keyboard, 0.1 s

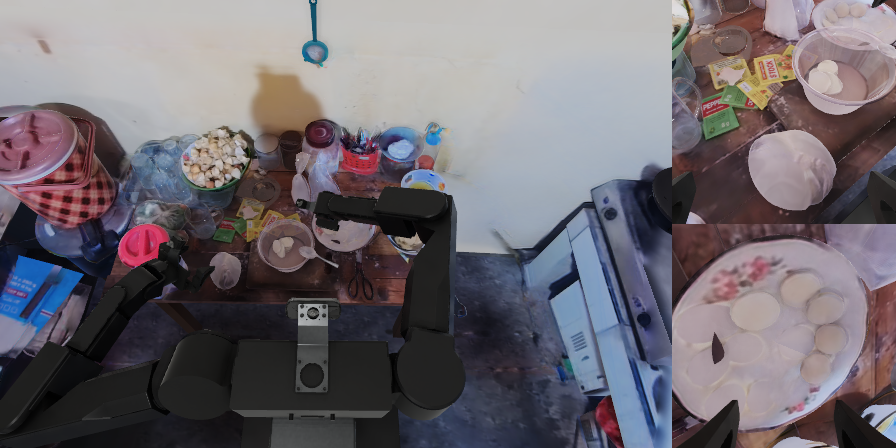R 11 1088 674, 15 92 36, 26 -39 88, 55. L -359 991 474, 49 57 66, 80 0 -60, 99. Camera 1219, 1 86 51, 100 -1 0

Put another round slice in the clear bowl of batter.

R> d16 f15 w13 i1 q2 l2
